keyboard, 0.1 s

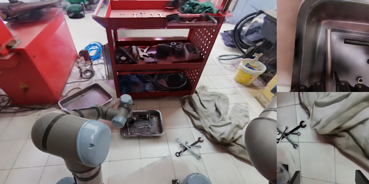R 691 688 352, -38 93 -1, 92 38 3, 88. L -70 937 530, 0 100 -1, 98 1 19, 18. Camera 959, 1 73 69, 100 -1 0

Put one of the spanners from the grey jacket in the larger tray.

L> r10 x1
